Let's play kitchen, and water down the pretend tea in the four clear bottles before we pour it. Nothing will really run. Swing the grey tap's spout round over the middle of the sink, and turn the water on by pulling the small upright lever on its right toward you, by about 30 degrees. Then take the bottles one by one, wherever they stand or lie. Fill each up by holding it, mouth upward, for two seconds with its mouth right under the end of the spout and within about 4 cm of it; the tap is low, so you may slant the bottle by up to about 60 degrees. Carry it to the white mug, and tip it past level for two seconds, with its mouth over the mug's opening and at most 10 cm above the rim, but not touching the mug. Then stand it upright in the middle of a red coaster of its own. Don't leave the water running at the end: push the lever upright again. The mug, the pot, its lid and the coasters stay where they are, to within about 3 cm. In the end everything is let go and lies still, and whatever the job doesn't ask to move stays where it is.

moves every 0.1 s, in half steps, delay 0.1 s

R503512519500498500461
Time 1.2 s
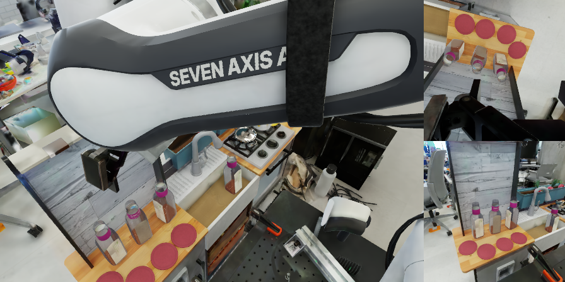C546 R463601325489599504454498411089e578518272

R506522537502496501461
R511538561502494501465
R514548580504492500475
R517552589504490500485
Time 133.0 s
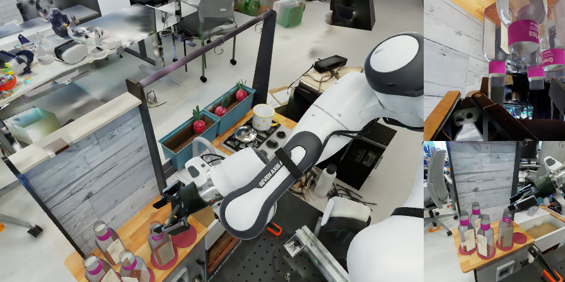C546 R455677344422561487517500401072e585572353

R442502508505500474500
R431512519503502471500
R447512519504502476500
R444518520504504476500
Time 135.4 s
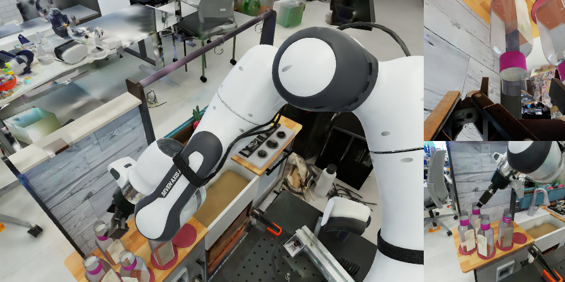C546 R426683345442581492514500401072e541558338

R509502499
R506500496
R504500495
R504500495
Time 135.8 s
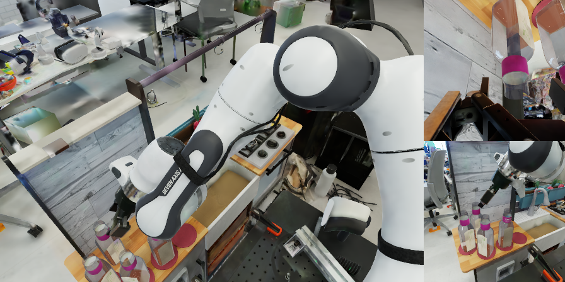C546 R427684345443582492513500401072e542558338

R502500496
hold
hold
hold
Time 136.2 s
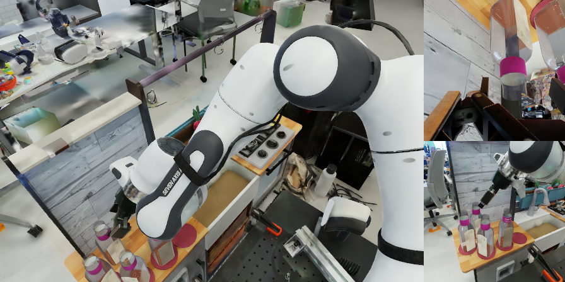C546 R427684345443582492514500401072e541558337

hold
R486518498
R472536495502498501500
R456558492
R440572492
R431578495
R432580497
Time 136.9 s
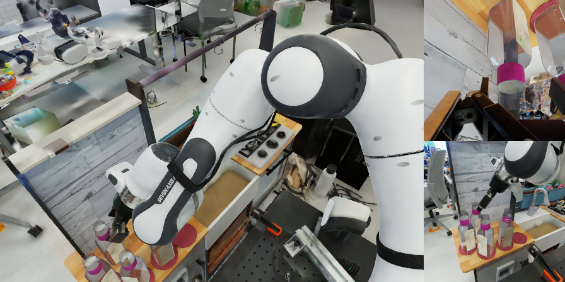C546 R425689343445583492515501401072e537560336

R445564503498502506500
R460548507498502506500
R472532510500502506500
R480522511
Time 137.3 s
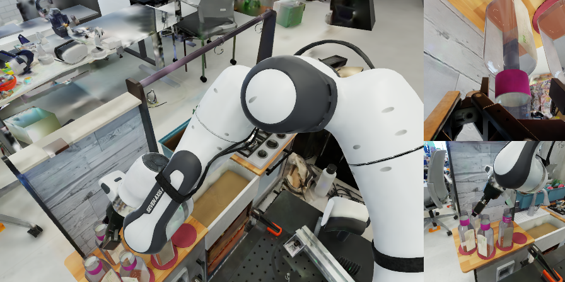C546 R419696342445583491515500401072e531567337

R484518508500502504460
R483518504500500504460
R486518503500500504460
R488516502501500503460
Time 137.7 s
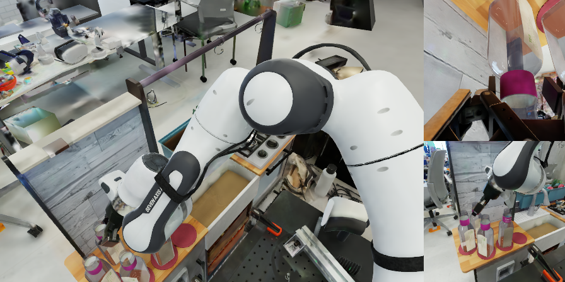C546 R418697343444582492514500401048e531568337

R493510501501500503460
R501510498501498498460
R506512496499498497460
R507512499499498497460
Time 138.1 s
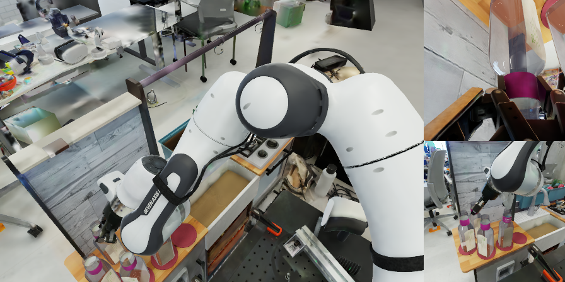C546 R416696343442581493514501401039e530570337

R507512499499498497461
R507512499
R507512499
R507512499
R507512499
R507488499
R507464499
R509448499
R509432499
R512436498
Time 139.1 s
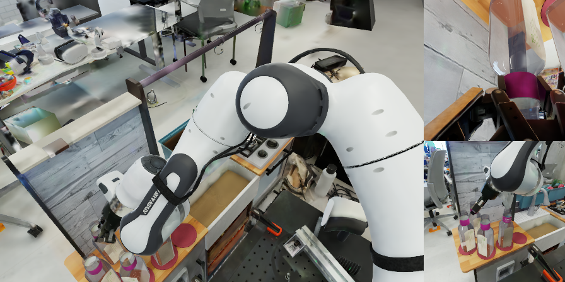C546 R415695343441581493514501401039e530569337

R518448499
R523462497
R526470494498500495490
R525474491498500495490
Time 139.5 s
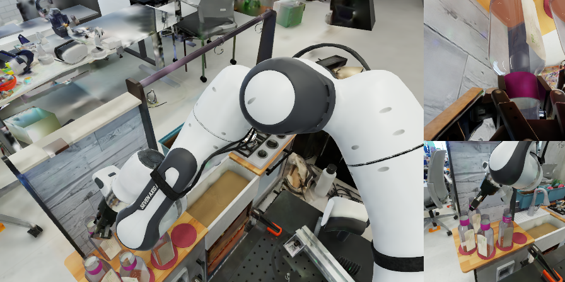C546 R414691344441581493514502401039e531567337

R525474493
R522474494
R516478498
R511484500
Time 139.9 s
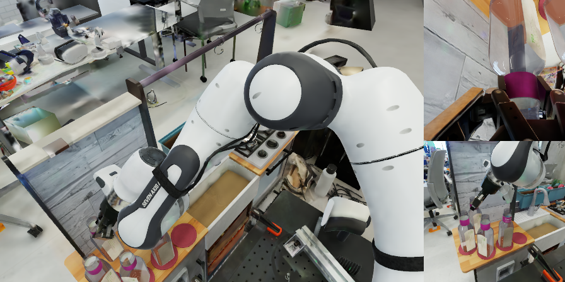C546 R416689343442581492515501401039e532565336

R503492499
hold
R494504498
R494506500
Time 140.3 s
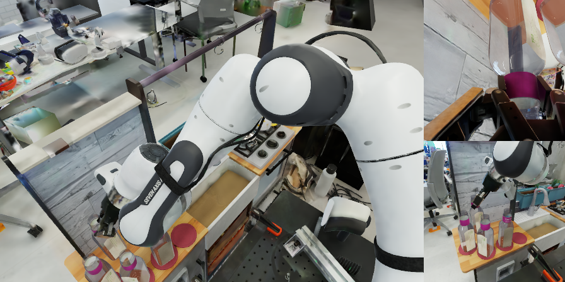C546 R418687343443582492515501401039e534562336

R493506501
R493504501
R493504501
R493504501
R493504501
R493504501
R493504501
R492504503
R492502503
R495502502
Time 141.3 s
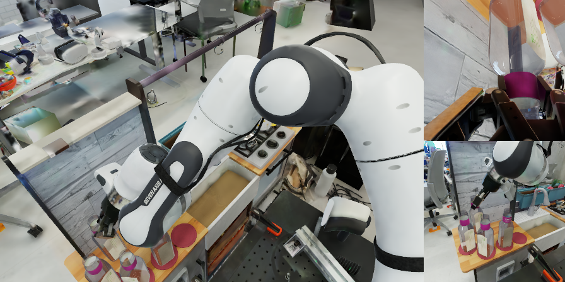C546 R418688343443582492514500401039e533562336

hold
hold
hold
hold
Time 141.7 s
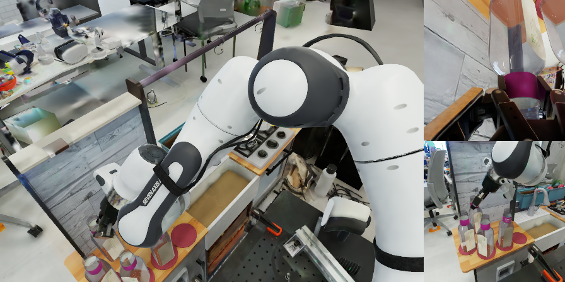C546 R417688343443582492514500401039e534563336

hold
R520498515499502502490
R536498528497504501490
R559498545495506502490
R577496554494506504490
R587492556493504506490
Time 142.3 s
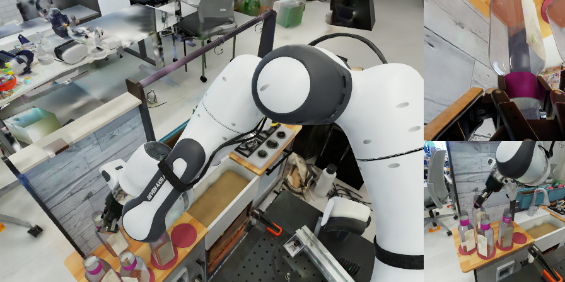C546 R422689349443582493510499400039e537563339

R568492535495502507490
R567490532495500507490
R565488527494500508490
R571486532494502508490
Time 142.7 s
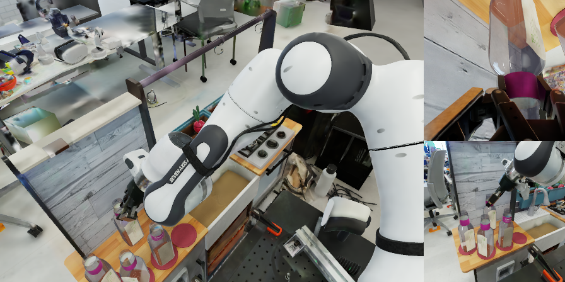C546 R432689358441581494506497400039e548564344

R561486526494500508490
R567488531494502508490
R569486531494502508490
R577486534494502508490
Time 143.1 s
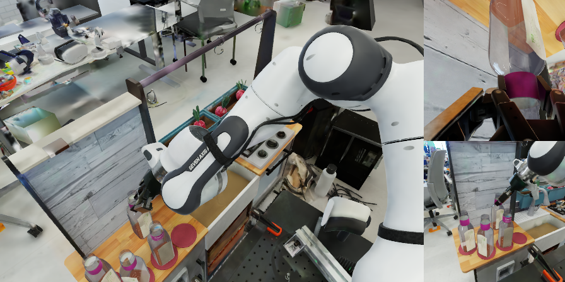C546 R442688365439579494502494400039e559565349

R563486525497500507490
R568486524495500507490
R571488523494500508490
R578486526494500508490
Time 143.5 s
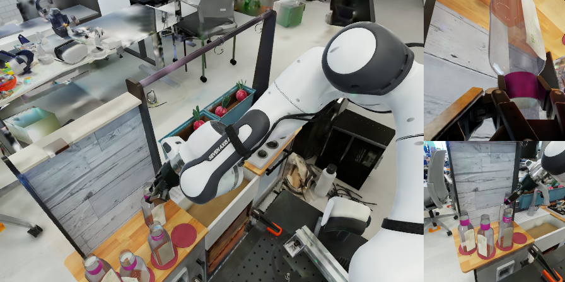C546 R451688371437577495498493400039e569567351

R565486521494498508490
R569488522494498508490
R569488521493500510490
R576488526495500511490
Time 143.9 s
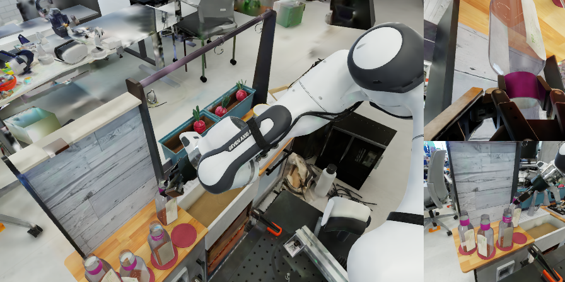C546 R463689378434575496494489401039e583570352

R562486517495500511490
R566488519495500511490
R566488519495500513490
R573490522495500513490
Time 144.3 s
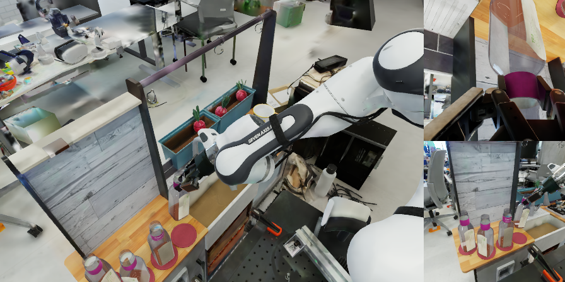C546 R473690384432573496491486401039e595574352

R560488517497498512490
R563492520496500514490
R563496520496500516490
R569502522493500517490
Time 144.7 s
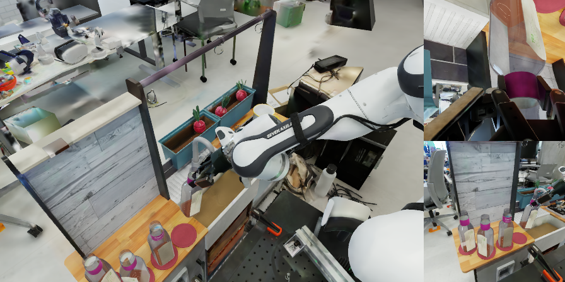C546 R483692388430571497488483402039e606578350

R555496519496500516490
R551508524495500517490
R547518526494498519490
R546526530491498520490
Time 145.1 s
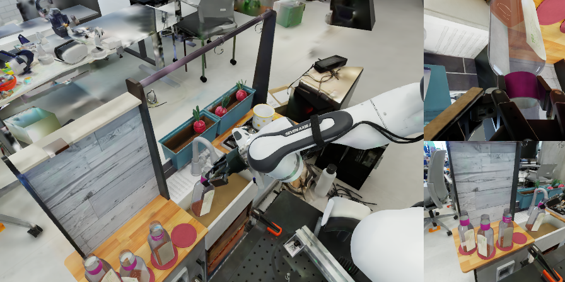C546 R494696391427568496486478403039e617586346

R539540536489496521490
R531552539485496520490
R515540530490496518490
R500546535485492515490
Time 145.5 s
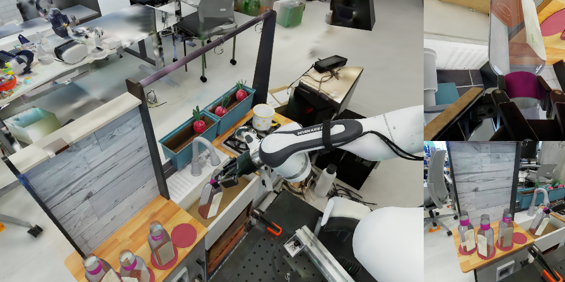C546 R502706396422562490487469406039e624599343

R492544534481488514490
R490532533485488511490e468544519
R485524541484484508490e447526532
R483518541483482504490
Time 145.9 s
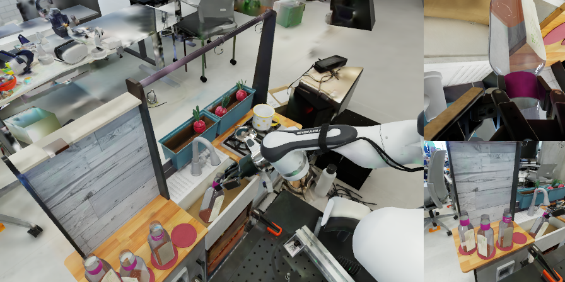C546 R502714399420558482492460409039e621608344

R486508533488482502490
R487504536487482499490
R491502531487482499490e431492536
R495500526487484499490e437488532
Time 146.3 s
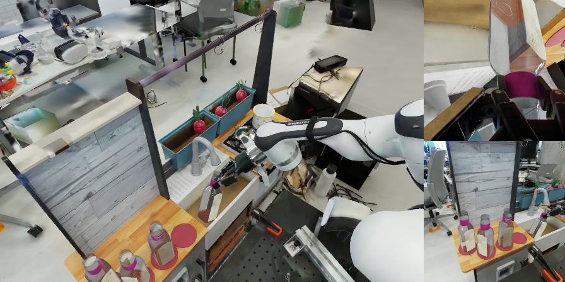C546 R500717402423558473497454411039e614609348

R497498527488484497490
R499494523492482494490
R501490522492482494490
R504486517493486497490
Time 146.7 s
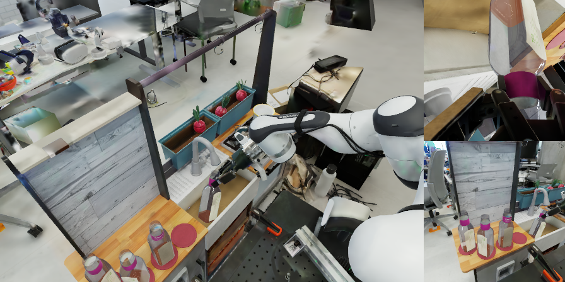C546 R499719406427558464502448414039e605610353

R506486518492488494490e446478521
R506488518490486493490e437480521
R507488514492488494490
R507486509495488496490
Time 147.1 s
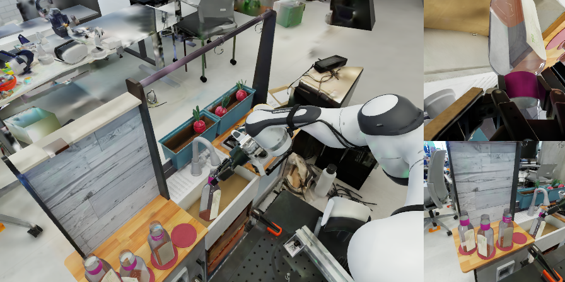C546 R498720408430558458503444417039e598610355

R511484505499490497490
R514484504500492500490
R516484503
R517484501
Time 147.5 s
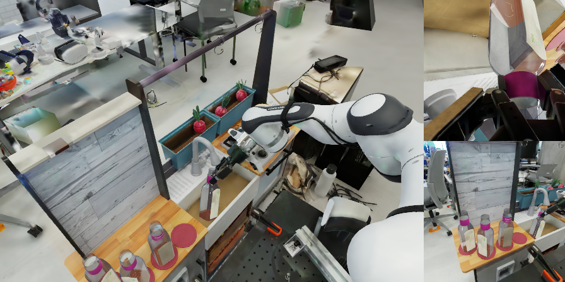C546 R498720409431558457504444418039e595610356

R513484499
R505486498
R500488496
R495494496
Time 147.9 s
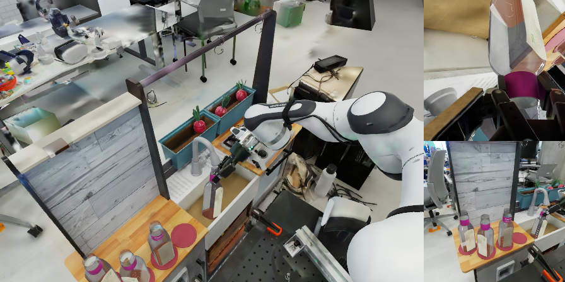C546 R500718409432558455506444417039e595608356

R496498494
R498502495
R500502496
hold
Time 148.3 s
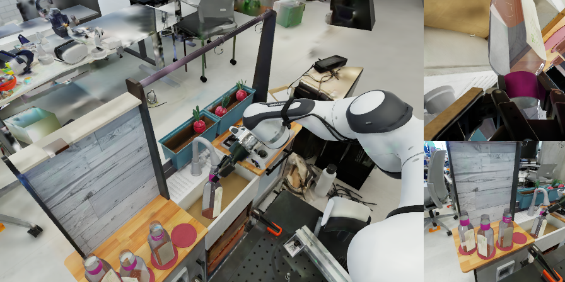C546 R500718409433558455507444418039e594608356

hold
hold
hold
hold
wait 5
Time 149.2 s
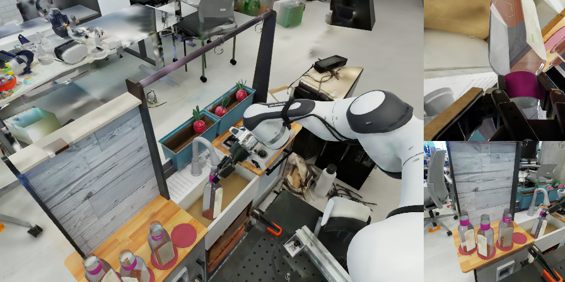C546 R500718408433558455507443418039e594608356

R497498503
R497498503
R497498503
hold
hold
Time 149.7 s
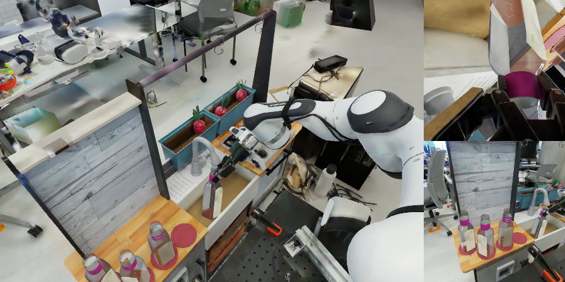C546 R500718408432558455507444418039e595608356

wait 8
R510500513502502496490
R521496526504504495490
R535492541506506492490
R543488553505508489490
R551484560506508485490e490464504
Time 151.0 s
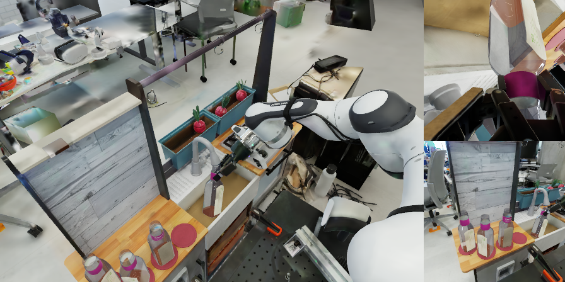C546 R503717413431560459504446416039e596607356

R551480565506508481490e484460506
R553472570506510476490
R551464576507510473490
R536470559506508476490
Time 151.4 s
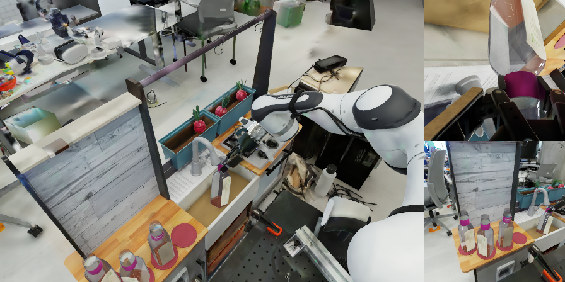C546 R510714422433565465496449414039e596603356

R536462559505508474490
R539454562506508470490
R547442568507508464490
R556430573509508458490
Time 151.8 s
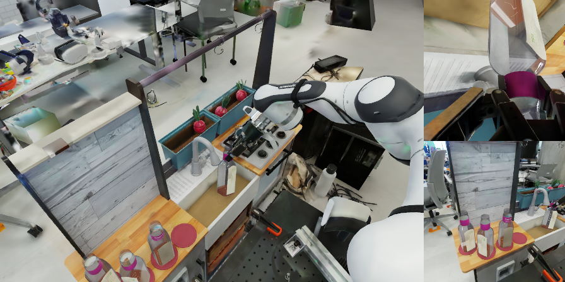C546 R514708429436571469489452413039e596597356

R564420570509506452490
R570414566511506448490
R576416562513504445490
R580420558513504445490
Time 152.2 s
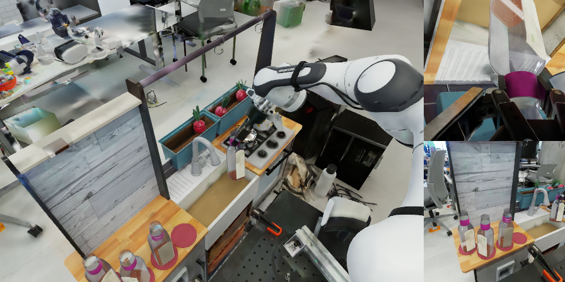C546 R523695441450584478477462410039e592585356

R582432552514504445490
R583440550514504445490e445430487
R583452550516504446490e444442489
R582460552518504447490
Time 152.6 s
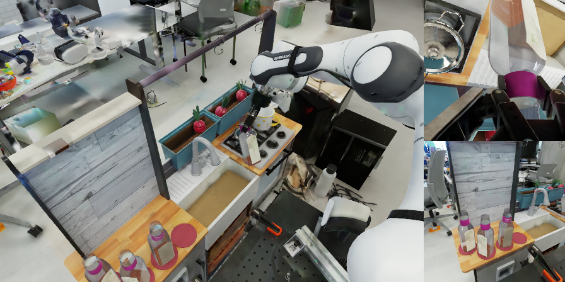C546 R532687448467593485469474408039e587576354

R581466560522502448490
R582472569526502448490
R559480555521502461490
R558484559523502462490
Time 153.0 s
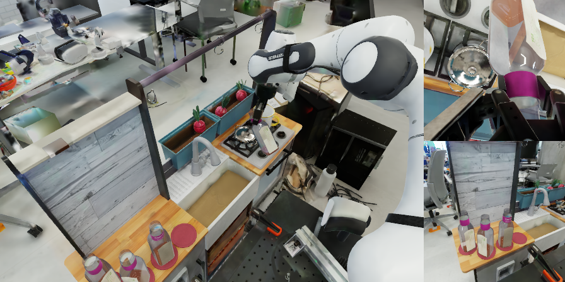C546 R545683456490599495466492406039e581571353

R561486567525502461490
R552488561523502466490
R552488567526500463490
R553490575530498460490
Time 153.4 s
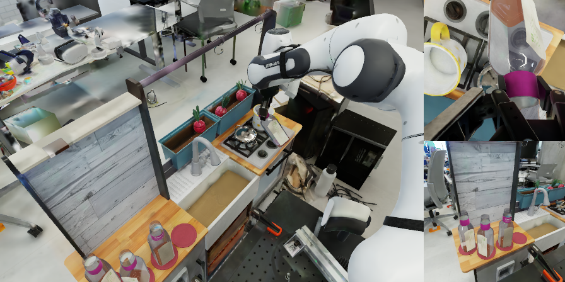C546 R552683462503600504466505406039e578571353

R543490564525500467490
R537492566525498467490
R535496571527498466490
R538500581531496463490
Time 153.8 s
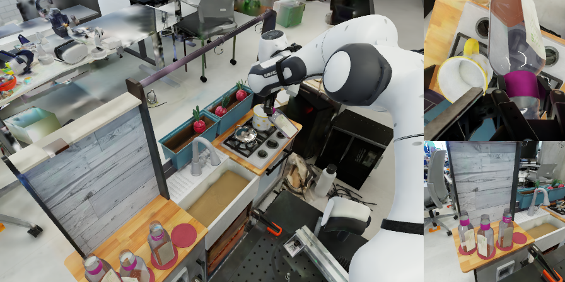C546 R561683470519597516470521407039e574572354

R533506586533494464490
R525512589535492463490
R521514594537490464490
R515516598540488461490
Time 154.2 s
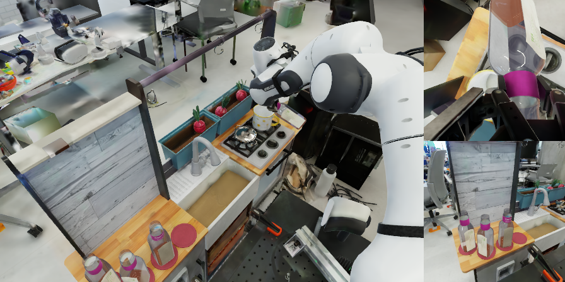C546 R568684479533589530479538410039e570577355

R510516600543486460490
R503514597543482460490
R495512594543480460490
R487504573533484468490
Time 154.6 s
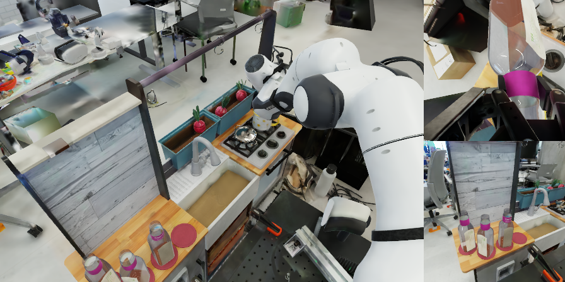C546 R572688489546576547494555417039e565586356

R482498568533482468490
R478492567534480466490
R478486558529484473490
R474486552530482469490
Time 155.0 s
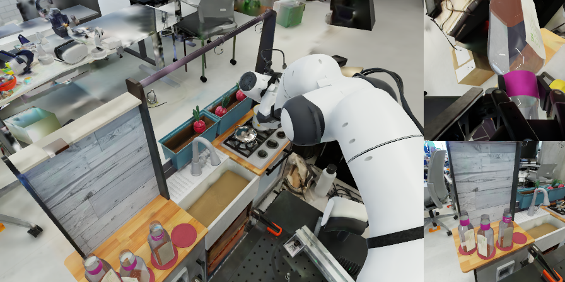C546 R573689494551564557507563423039e561593357

R468482550532478466490
R469482543528482470490
R464480539528480469490
R460478538528476464490
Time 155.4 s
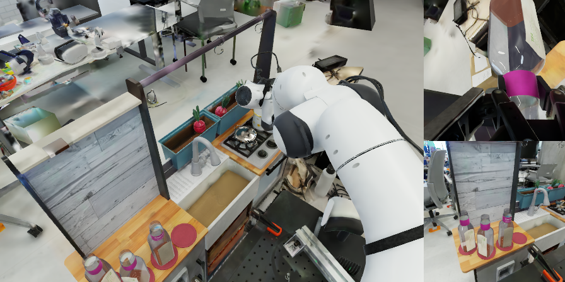C546 R574688498555551566522568430039e557599356

R461472536530474460490
R458472532530472459490
R455474529527476466490
R454474526525478471490
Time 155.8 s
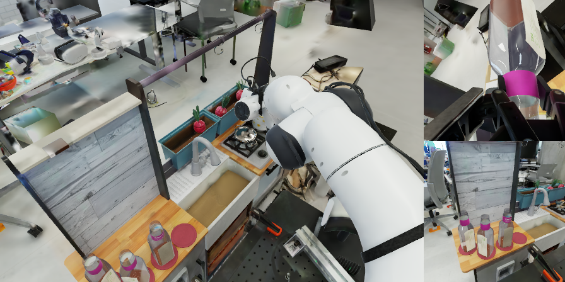C546 R574686501556533576542568440039e553603355

R456476523520484483490
R458478522517488490490
R460480518514492493490
R460482518513492495490
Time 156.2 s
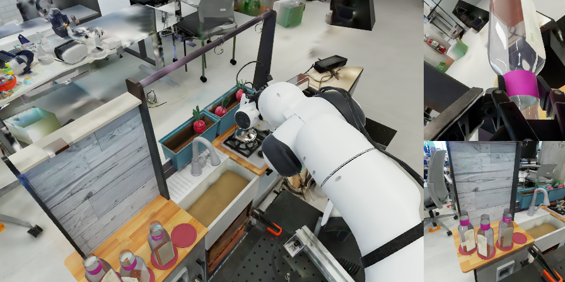C546 R574686502554527580548567444039e551606354

R461482516513494495490
R461484516510494496490
R465488511510494498490
R475494507507496499490
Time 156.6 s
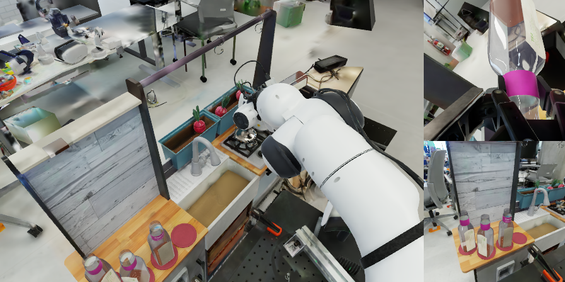C546 R570684503553523581550569448039e551607354

R490498504
hold
R506500500
R508500501
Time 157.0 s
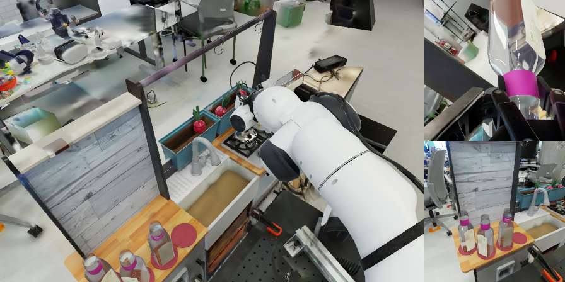C546 R568684504552521583552569450039e550608354

R506500500
R504500500
hold
hold
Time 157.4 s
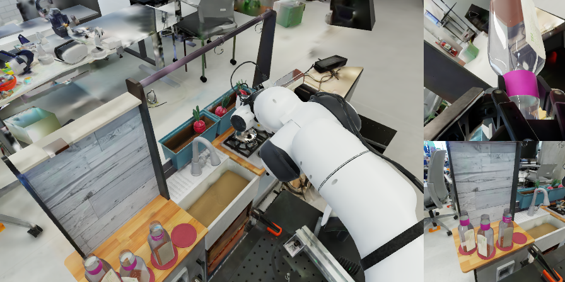C546 R569683504553521583552569450039e550609354

hold
hold
hold
hold
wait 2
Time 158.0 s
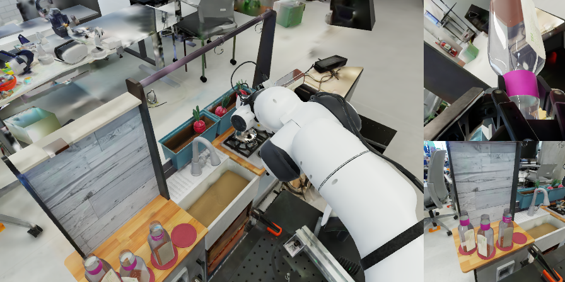C546 R569683504553521582551570450039e550609354

hold
hold
hold
hold
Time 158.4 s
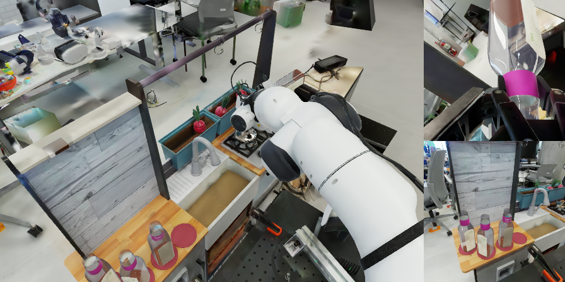C546 R569684504553521582551570450039e551609354

hold
hold
hold
hold
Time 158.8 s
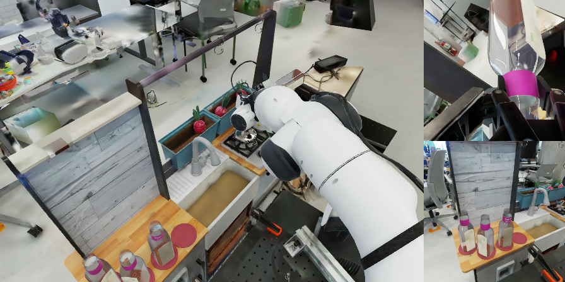C546 R569683504552521582551570450039e551608354

hold
hold
hold
hold
